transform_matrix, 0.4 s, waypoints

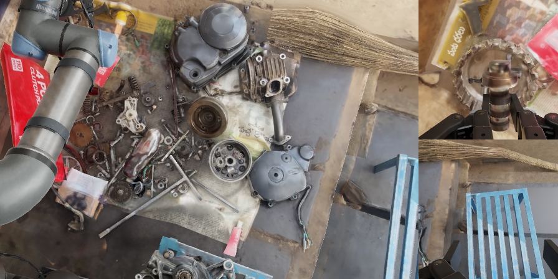R 370 -459 446, 50 1 -87, 2 -100 -1, 88. L 692 593 105, 7 13 -99, -88 -47 -13, 25. Camera 265 75 1532, 16 4 -99, 27 -96 0
right matrix: 0.869 0.017 0.495 0.370 0.012 -1.000 0.014 -0.459 0.496 -0.007 -0.869 0.446; gripper: 0.088
left matrix: 0.477 -0.875 0.075 0.692 -0.875 -0.466 0.129 0.593 -0.078 -0.127 -0.989 0.105; gripper: 0.025

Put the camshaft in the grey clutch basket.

left matrix: 0.472 -0.878 0.078 0.695 -0.878 -0.461 0.131 0.599 -0.080 -0.130 -0.988 0.098; gripper: 0.000
